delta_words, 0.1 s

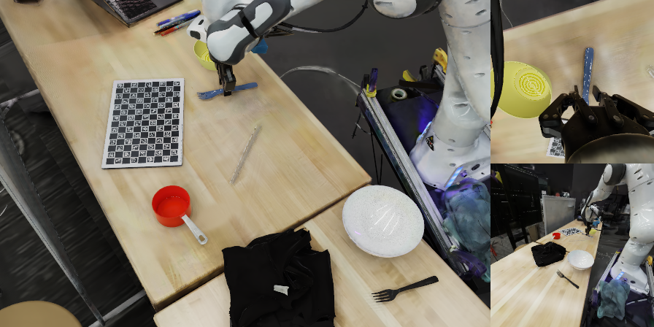R -56 1014 959, 1 100 0, 30 0 -95, 40. Camera 1030, 0 82 57, 100 0 0

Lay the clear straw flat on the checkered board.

R left 1 up 2 near 1 tipaway 0 close 1
